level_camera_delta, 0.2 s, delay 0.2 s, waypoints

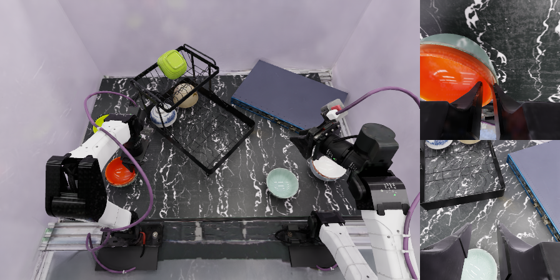R 236 561 347, -55 27 79, 82 0 57, 31. L -292 776 344, -17 99 2, 97 17 -17, 13. Camera 850, -2 86 51, 100 2 0

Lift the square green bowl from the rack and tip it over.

R500499500500498501499 L500430510516508496541
